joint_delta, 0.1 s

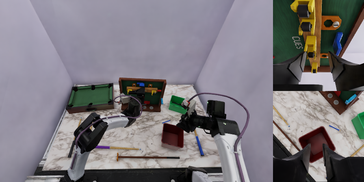R joints -12 57 64 -61 -45 -44, 235 -249 238, 55 60 -58, 73 -68 -1, 32. L joints -44 122 79 43 -39 -91, 495 -62 209, 100 -8 0, 0 0 100, 54. Camera -96 -5 840, 68 -2 -73, -2 -100 1

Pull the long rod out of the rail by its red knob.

R500500500500500500501 L513528520513515506501
